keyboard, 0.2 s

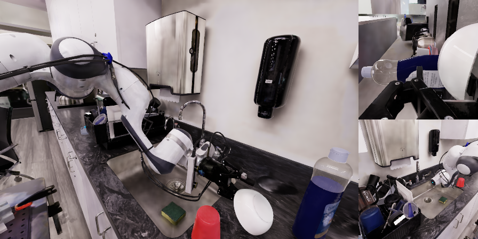R 223 324 363, 70 1 -71, -1 100 0, 51. Camera 420, 1 29 96, 100 -4 0

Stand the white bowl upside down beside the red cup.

> f13 i6 j5 z25
